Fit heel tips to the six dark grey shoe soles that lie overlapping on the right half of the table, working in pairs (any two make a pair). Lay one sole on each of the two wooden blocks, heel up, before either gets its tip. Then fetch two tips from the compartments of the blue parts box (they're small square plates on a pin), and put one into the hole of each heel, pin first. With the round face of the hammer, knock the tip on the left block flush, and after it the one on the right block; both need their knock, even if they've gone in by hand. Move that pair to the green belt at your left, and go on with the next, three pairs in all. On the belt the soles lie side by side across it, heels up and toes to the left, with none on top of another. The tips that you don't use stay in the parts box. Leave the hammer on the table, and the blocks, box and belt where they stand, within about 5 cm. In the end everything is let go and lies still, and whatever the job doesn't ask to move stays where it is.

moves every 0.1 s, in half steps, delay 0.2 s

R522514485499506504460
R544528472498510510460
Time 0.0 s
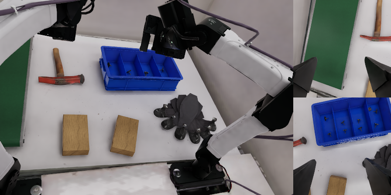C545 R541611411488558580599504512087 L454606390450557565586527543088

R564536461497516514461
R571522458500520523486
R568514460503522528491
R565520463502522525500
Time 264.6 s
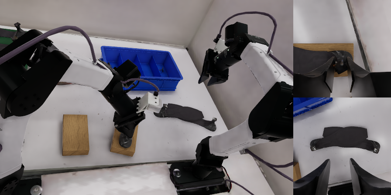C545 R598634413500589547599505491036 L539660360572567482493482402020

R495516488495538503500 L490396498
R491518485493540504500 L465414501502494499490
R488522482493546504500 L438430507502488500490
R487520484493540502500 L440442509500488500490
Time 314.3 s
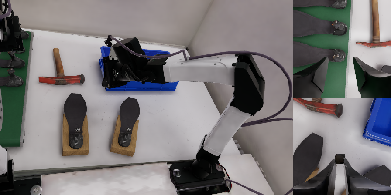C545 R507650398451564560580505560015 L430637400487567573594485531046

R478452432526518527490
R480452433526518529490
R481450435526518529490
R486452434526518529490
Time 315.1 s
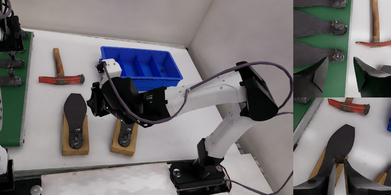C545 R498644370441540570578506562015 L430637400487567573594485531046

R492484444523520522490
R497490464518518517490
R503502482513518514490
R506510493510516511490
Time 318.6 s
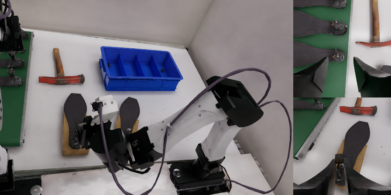C545 R495650353443519580582509556015 L430637400487567573594485531046

hold
hold
R500504500
R502504500
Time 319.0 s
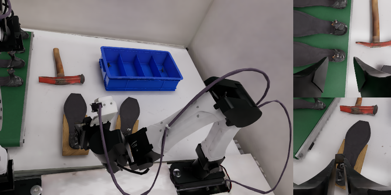C545 R495650353443519580582509556015 L430637400487567573594485531046

R502504500
R504506501
R504506501
R504506501
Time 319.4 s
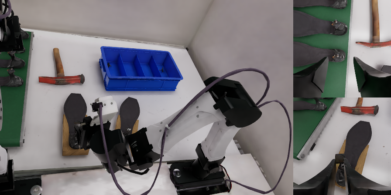C545 R494650353443519580582511556015 L430637400487567573594485531046

R502504500
hold
R500508498
R501514496
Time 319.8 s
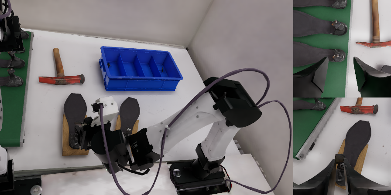C545 R495651353443519580582511556015 L430637400487567573594485531046

R501514496
R501516496
R501512496
R499510496
R500512494
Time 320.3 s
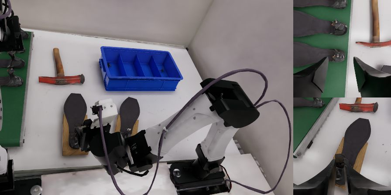C545 R495654353443519580582510556015 L430637400487567573594485531046

R500514494
R500514494
R501510496
R501504496
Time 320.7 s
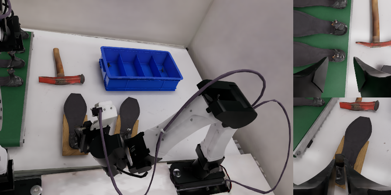C545 R495656353443519580582511556015 L430637400487567573594485531046

hold
hold
R502500499500500500522 L523508516496498501506
R502500499500500500522 L545518534493498502506
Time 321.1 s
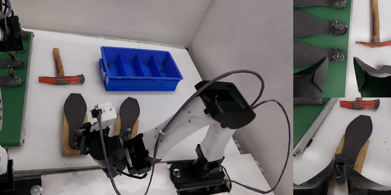C545 R495656353443519580582511556015 L430637400487567573594485531047

R502500499500500498520 L564526549488498505500
L547520543491496504500
R500468498 L537518540492492506500
R500438500 L535516540492488506500
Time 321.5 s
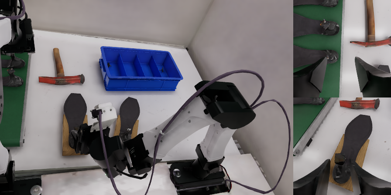C545 R495656353443519580582511556035 L440641406489570570595487527051

R500408500 L549520552490490508500
R494404500499500506500 L543518540490492506500
R506406516496504507489 L542524536488490505500
R522428535494506499489 L539524535486488507500
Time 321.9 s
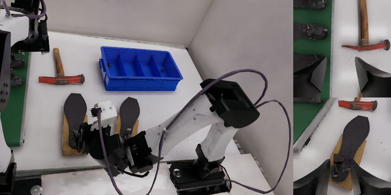C545 R496650352443520580582509557035 L448644413487572568596491528051

R537436551494508492492 L552526548486488507500
R526444542493506496500 L543524534488492505500
R530456551490506498500 L539534526486490507500
R535474556487506495500 L531540524485488509500
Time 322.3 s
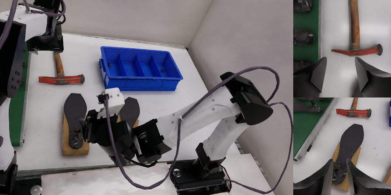C545 R500642357446522582584508553025 L456647420485575564595494529051

R548486572485508492500 L541544541485488509500
R541488558487508493500 L536540530488492507500
R546494555485506492500 L522556518490492506500
R548502554486504490500 L505564514494492507500
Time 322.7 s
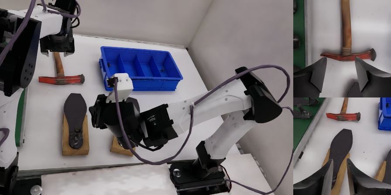C545 R505639367452527584588509547025 L463653426482578560595498531051

R557504566482506489500 L503578521497492505500
R550500556487506493500 L503568519499494504500
R546498553485504492500 L503548511499494504500
R549502552485504492500 L501522504501496504500
